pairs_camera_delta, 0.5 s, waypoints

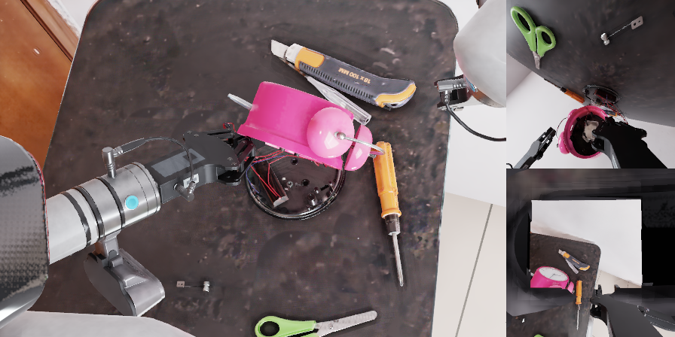R 214 -67 749, 17 5 98, 98 -13 -17, 37. L 0 -33 877, 78 -38 49, -62 -43 66, 4. Camera 847, -20 -38 -90

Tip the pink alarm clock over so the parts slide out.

R: grip=+1 | L: position x=-8 y=-10 z=+0 rotation rx=-19.8 ry=+2.8 rz=-3.3 grip=-4
